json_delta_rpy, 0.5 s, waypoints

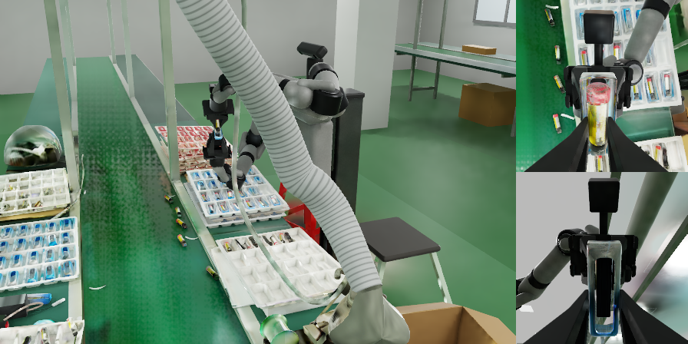R 370 30 377, 6 35 93, 99 -17 0, 24. L 372 43 411, -9 -53 -85, -99 16 1, 14. Camera 819 1706 864, -32 -88 -34, -94 34 0

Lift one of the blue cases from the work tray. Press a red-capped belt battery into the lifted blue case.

{"right": {"position": {"x": -0.2, "y": 0.2, "z": -0.1}, "grip": 0.00}, "left": {"position": {"x": 1.0, "y": 1.7, "z": 1.5}, "rotation": {"roll": 0.5, "pitch": -0.1, "yaw": 0.4}, "grip": 0.33}}
